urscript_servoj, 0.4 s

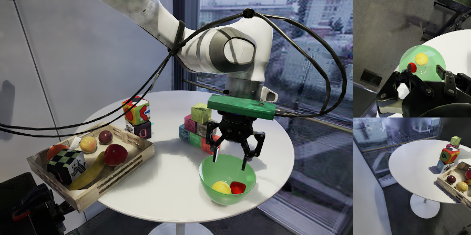R joints -13 36 -11 -90 -6 113 -40, 574 -281 118, -29 -12 -95, -37 93 0, 71. Camera 190 -490 483, 60 64 -48, 72 -69 0
servoj([-0.2211, 0.6264, -0.1920, -1.5699, -0.1033, 1.9646, -0.6973])
rq_move(50)

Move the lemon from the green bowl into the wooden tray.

servoj([-0.2236, 0.7409, -0.1928, -1.4747, -0.0911, 1.8840, -0.6566])
rq_move(74)
